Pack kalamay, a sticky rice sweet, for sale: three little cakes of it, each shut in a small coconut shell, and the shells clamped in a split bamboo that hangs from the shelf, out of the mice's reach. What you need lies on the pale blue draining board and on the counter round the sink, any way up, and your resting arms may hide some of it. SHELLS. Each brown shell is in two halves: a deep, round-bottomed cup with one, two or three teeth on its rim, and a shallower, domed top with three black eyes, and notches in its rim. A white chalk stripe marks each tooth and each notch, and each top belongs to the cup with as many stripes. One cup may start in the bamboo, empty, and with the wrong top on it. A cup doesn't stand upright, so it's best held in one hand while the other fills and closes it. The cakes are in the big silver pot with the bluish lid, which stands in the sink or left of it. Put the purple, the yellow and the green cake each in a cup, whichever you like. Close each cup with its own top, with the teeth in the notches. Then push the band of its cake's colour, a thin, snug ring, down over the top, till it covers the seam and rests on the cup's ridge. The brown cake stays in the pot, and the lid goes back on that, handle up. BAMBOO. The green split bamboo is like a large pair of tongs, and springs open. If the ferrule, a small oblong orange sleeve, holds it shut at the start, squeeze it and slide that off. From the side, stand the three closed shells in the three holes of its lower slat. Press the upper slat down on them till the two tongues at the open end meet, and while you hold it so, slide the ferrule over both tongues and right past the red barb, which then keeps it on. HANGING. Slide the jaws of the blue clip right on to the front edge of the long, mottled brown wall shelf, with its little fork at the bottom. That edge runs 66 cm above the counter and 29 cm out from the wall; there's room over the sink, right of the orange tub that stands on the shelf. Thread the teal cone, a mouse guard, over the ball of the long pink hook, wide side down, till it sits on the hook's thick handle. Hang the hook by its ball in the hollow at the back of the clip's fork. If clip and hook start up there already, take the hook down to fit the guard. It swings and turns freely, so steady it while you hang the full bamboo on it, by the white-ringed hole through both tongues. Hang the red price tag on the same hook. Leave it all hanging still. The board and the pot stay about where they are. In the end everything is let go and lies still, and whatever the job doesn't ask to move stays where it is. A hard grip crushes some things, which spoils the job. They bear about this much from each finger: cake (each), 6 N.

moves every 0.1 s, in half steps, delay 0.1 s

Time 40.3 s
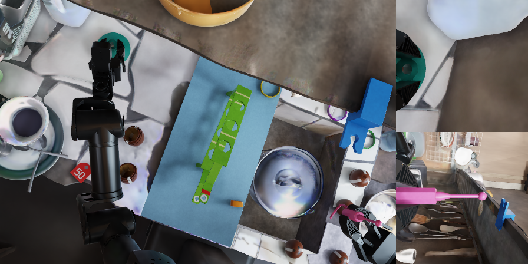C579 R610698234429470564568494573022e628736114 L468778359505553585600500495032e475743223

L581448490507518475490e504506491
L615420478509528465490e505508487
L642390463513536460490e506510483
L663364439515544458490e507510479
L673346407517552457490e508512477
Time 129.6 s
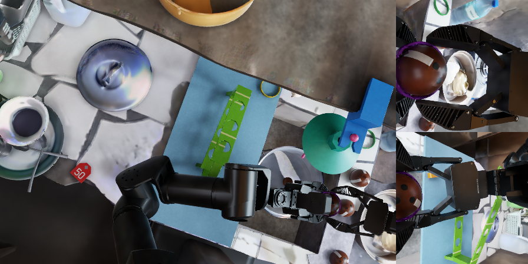C579 R616739236420554527532498595067e663723135 L622750235584552489486502401060e493736242

R506508500499502512490 L502494499
R506510500498502506490 L502494499
R506512500 L502494501
R506510500 L502496501
R506510502
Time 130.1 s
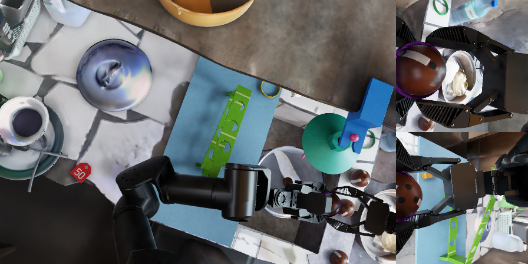C579 R616739236418549528531499595067e661725135 L622749235585552489486502401060e493736242

R506510502498502499516
R506510500498502499516
R506510500496502501514
R502506501498500501507 L491520502498498506490
L493518502
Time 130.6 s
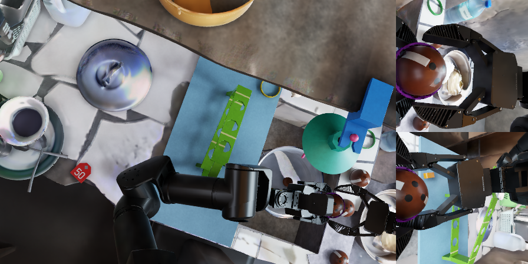C579 R617740236418550528532501595082e661725134 L623747235586550489485503401060e493736242

L495512503
L497506503
L498504501
R507490498
R514480495
